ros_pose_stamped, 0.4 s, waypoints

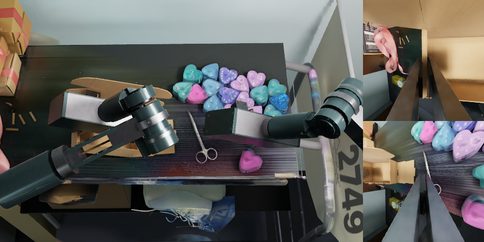R 446 -67 73, 31 52 -80, 5 -84 -53, 0. L 456 200 84, 22 50 -84, 4 -87 -50, 5. Camera 62 3 947, 42 0 -91, -1 -100 0
right_pose: {position: {x: 0.4455, y: -0.0668, z: 0.0729}, orientation: {x: -0.947, y: 0.019, z: -0.155, w: 0.279}}
right_gripper: {position: 0.0000}
left_pose: {position: {x: 0.4558, y: 0.1997, z: 0.0841}, orientation: {x: -0.959, y: 0.009, z: -0.112, w: 0.259}}
left_gripper: {position: 0.0048}

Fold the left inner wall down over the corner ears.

right_pose: {position: {x: 0.4454, y: -0.0675, z: 0.0726}, orientation: {x: -0.948, y: 0.016, z: -0.156, w: 0.278}}
right_gripper: {position: 0.0002}
left_pose: {position: {x: 0.4607, y: 0.1683, z: 0.1118}, orientation: {x: -0.909, y: 0.028, z: -0.104, w: 0.403}}
left_gripper: {position: 0.0000}
